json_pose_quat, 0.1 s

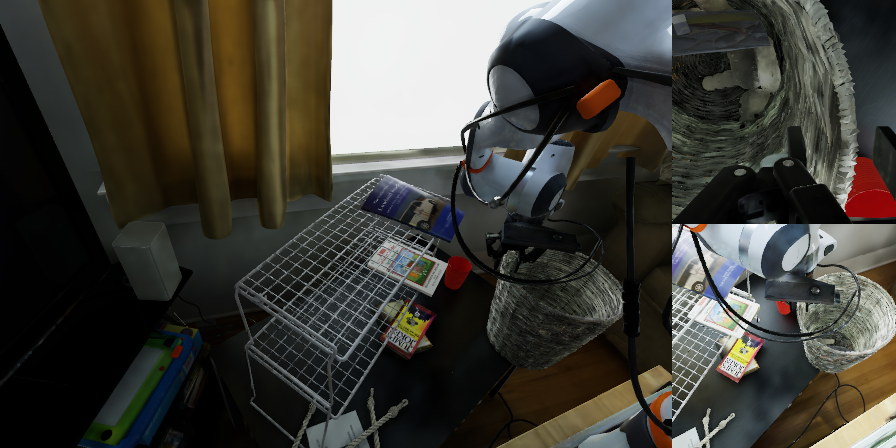R 434 -204 273, -5 -6 -100, 60 80 -8, 43. Camera 24 455 868, 73 -31 -61, -35 -94 5
{"arm": {"position": [0.434, -0.204, 0.273], "rotation": [0.016, -0.316, -0.948, 0.035], "gripper": 0.043}}

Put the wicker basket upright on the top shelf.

{"arm": {"position": [0.432, -0.209, 0.255], "rotation": [0.016, -0.303, -0.952, 0.041]}}
